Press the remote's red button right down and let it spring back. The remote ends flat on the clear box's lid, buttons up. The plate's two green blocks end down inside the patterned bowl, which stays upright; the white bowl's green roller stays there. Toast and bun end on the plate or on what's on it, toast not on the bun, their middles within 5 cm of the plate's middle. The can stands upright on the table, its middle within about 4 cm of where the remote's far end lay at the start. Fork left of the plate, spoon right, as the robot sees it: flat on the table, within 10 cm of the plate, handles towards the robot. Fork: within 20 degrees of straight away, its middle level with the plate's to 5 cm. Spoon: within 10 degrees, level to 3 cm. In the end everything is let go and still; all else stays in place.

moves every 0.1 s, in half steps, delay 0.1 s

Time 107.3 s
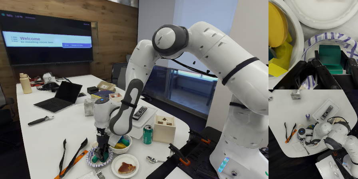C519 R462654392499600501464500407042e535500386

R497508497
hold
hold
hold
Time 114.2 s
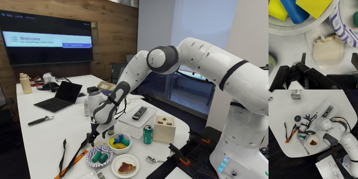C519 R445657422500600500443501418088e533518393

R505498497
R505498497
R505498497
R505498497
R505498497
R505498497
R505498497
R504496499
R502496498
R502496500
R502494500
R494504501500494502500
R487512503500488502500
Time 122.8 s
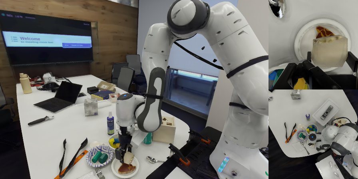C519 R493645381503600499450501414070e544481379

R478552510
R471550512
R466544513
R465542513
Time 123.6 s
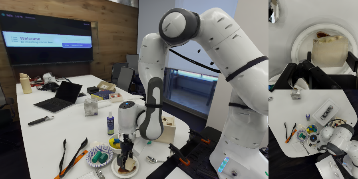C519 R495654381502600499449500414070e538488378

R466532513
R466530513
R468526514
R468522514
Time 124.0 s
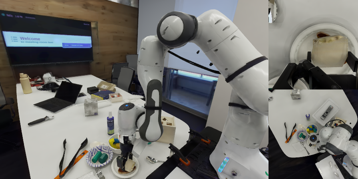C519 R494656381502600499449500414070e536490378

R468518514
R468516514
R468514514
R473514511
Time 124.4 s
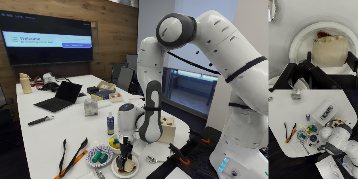C519 R493657381501600499449500414070e536491378

R482512506
R491508502
hold
hold
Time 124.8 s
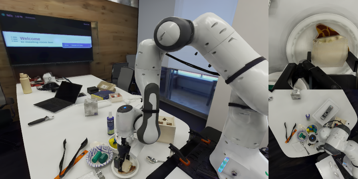C519 R490659382500600500450500413070e534493377

hold
hold
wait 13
R504498499498500500514
R504498499498500500513
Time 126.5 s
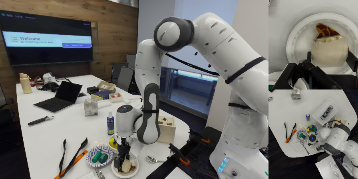C519 R490659382500600500450500414070e534493377

R502498498498500498513
R500498498498500500508
R494496499
R492496498
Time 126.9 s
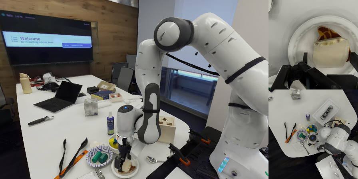C519 R491659383500600500449500414083e534493378

R494496499
R494496501
R495496503
R495498505
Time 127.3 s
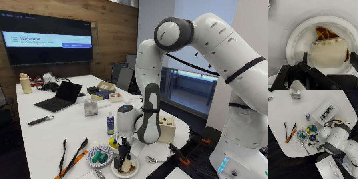C519 R491659382500600499449499414083e535493379

R497498505
R497498503
hold
hold
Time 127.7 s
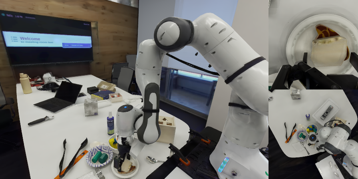C519 R490659382499600499450499414083e535493379

R499466504
R496434507
R490414520506508493491
R489406532509516488491
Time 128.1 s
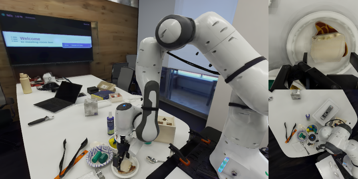C519 R489655383500600500450500414082e536491379

R489422541514526483480
R483442539515534479487
R475466540517540477476
R466482542518542475486
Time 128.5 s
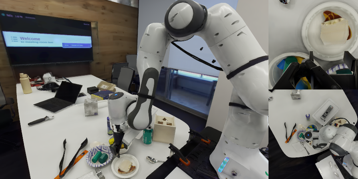C519 R487644390508600506444509418062e542482378

R460494543518542475480
R459500547520542476488
R466512534514532484493
R469520530513528486500
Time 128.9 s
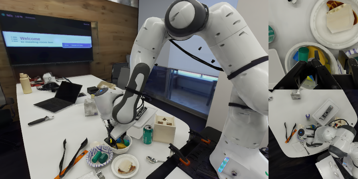C519 R483638398524596513431526432041e540483375

R472524527511528486500
R474522527511528486500
R473522521511522488500
R476526515508518491500
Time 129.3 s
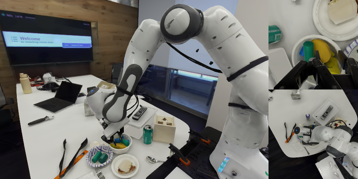C519 R480637403532594515426534442040e537487374

R481530512508516493500
R485532511505514495500
R487532512505514495500
R487532512505512495500
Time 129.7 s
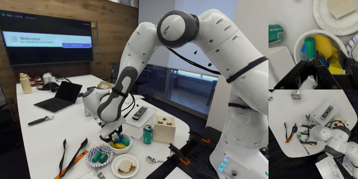C519 R479638406536592516425539446040e534490374

R488530510505512497500
R489528504505510497500
R490526498502508498500
R491522494502508498500
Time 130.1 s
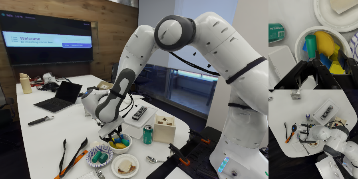C519 R478639409538591516424541449040e533493375

R491520492502508500500
R491520492502506500500
R493520492502506500500
R493518492
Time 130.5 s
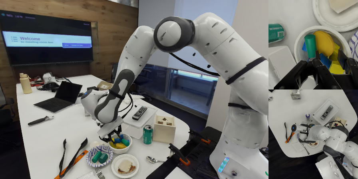C519 R478640409539591516424541450040e532494374

R495514495
R496508499
R498502502
hold
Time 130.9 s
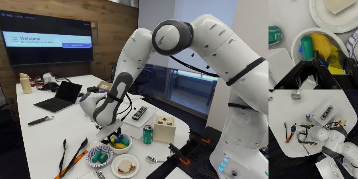C519 R477642408539591516423542452040e531496373

hold
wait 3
R504504499500496502500
R508508500500494502500
R510508500500492502500
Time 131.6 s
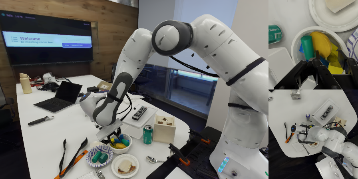C519 R477642408539591516423542452040e531496373

R516512501500490502500
R520514504500488502500
R519514506500486502500
R517508508500488502500
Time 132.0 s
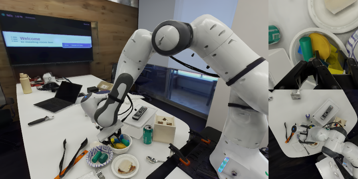C519 R477644408538591516423541451040e531496373

R513504507502490500500
R510500508502490500500
R509498508502490500500
R509498506502490500500
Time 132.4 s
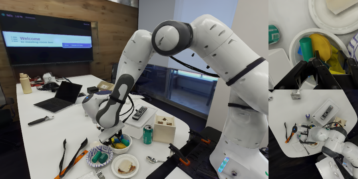C519 R478645408537591516423540450040e531496373

R509498504500494500500
R508496502
R504494501
R502492500
